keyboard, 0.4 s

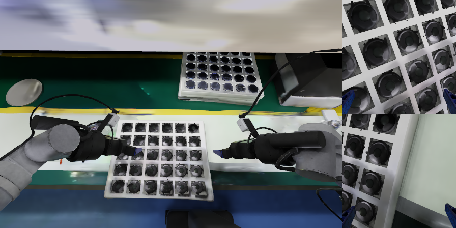R 220 594 141, -44 85 28, 89 37 27, 103. L -157 593 150, 46 85 25, 87 -38 -31, 103. Camera 740, 1 90 44, 100 -1 0

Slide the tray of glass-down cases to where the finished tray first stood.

R> a36 f21 s36 k3 q2 l1 x1 L> a36 f22 s39 k3 e1 j1
